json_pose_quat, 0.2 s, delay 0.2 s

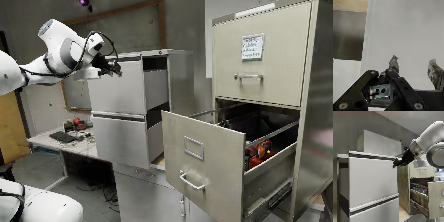R 469 143 563, 86 7 -50, -11 99 -4, 50. Camera -171 -562 602, 80 54 -24, 55 -83 -6
{"arm": {"position": [0.469, 0.143, 0.563], "rotation": [0.502, -0.056, 0.863, 0.011], "gripper": 0.050}}

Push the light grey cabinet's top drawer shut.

{"arm": {"position": [0.500, 0.147, 0.565], "rotation": [0.515, -0.045, 0.856, 0.027]}}
